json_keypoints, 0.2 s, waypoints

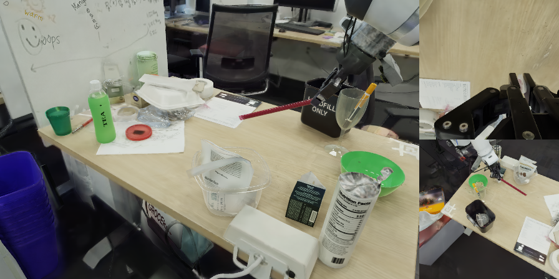R 603 -162 214, 40 19 -90, -42 91 0, 12. Camera 255 512 522, 64 -55 -53, -64 -77 2
{"arm": {"points": [555.0, -184.7, 321.2, 609.7, -176.3, 213.5, 596.2, -147.6, 213.6]}}

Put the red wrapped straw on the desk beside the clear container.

{"arm": {"points": [567.7, -157.2, 298.8, 621.4, -147.2, 190.8, 606.9, -118.7, 190.9]}}
